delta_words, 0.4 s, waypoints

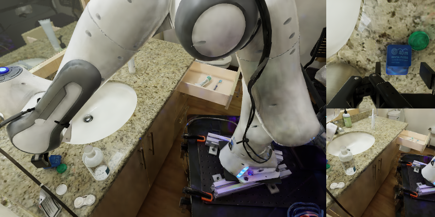R -394 565 301, -16 99 -5, 27 0 -96, 61. Camera 608, 0 73 68, 100 0 0

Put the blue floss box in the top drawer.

R left 6 down 28 near 3 cw 2 open 1
